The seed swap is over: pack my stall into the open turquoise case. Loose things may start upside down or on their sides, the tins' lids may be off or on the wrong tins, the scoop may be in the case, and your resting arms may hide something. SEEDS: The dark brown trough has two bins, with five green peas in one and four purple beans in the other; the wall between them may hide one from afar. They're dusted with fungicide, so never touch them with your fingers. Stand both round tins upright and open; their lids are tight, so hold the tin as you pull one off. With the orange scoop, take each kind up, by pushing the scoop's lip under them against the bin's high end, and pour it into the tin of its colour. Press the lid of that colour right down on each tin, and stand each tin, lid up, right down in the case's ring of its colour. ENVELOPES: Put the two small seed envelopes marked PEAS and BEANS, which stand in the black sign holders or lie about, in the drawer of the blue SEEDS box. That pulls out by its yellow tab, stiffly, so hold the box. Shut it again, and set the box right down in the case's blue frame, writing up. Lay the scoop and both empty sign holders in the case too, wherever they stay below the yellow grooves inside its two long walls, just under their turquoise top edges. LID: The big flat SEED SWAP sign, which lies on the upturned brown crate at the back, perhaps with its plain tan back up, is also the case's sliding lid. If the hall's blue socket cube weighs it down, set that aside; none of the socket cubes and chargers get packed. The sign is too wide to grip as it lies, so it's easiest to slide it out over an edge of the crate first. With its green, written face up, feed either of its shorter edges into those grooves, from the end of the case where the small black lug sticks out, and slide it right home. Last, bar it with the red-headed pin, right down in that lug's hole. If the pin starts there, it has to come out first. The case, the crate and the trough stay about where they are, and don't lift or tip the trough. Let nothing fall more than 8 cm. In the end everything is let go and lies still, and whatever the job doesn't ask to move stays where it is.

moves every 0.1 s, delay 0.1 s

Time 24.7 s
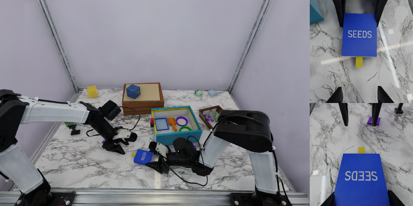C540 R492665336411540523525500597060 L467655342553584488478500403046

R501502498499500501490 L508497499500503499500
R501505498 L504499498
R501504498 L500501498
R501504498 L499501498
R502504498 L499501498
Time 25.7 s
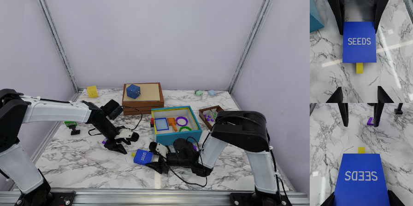C540 R492665336411538524526500597060 L469654342553583487475501403046

R502504498
R502504498
R502504498
R502504498
R502504498
R502504498
R502503498 L506509501
R502503498 L512516501
R502503498 L516521502500501500500
R502504498 L516519503
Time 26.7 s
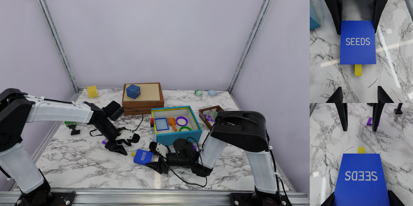C540 R491665336411538524526500597060 L471658341552584484473498404046

R502503498 L513515504
R502503498 L512510505503498498500
R502503498 L511509504503498498500
R502503499 L508510502
R502503499 L506512501
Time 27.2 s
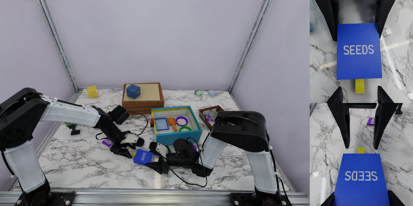C540 R492665336411538524526500597060 L475662341553583484472499404046

R502503499 L504512500
R502503499 L503513499501498501500
R502503499 L500512498
R501503499 L498511497500499502500
R501503499 L498509497
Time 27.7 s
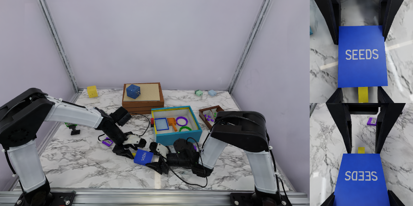C540 R492665336411538524526500597060 L476664341553583484472499404046

R501503500 L498508498
R501503499 L498507498
R501503499 L498507498
R501503499 L498506498500499501460
R501503499 L498505498500499501460
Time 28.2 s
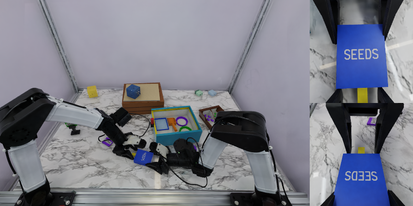C540 R492665336411538524526500597060 L476665340553583484472499404030

R501503500 L499503500500499501470
R501503500 L499502501500499501489
R501502500 L499502501500499501489
L499502501500499501489
L499502501
L499502501
L498502501
L499502501
L499502501
L499502501
L499502501
L499502501
L499502501
L499501501
L499501501
L499502501
L499502501
L486502504
L474503508
L474503507
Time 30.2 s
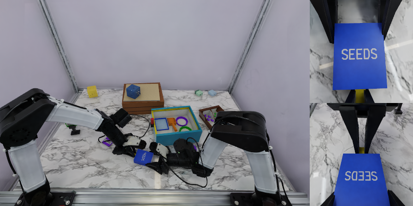C540 R492665336411538524526500597060 L476665340553583484473499404011

L467502507
L466502508
L464502508501500503490
L466502508501500503490
L470501507501500503490
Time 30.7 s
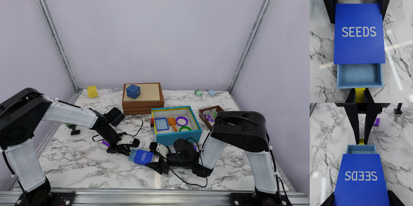C540 R492665336411538524526500596060 L468665343554582484473499404011

L473501507501500503490
L476501506501500503490
L479501505501500503490
L480501505501500503490
L479501505501500503490
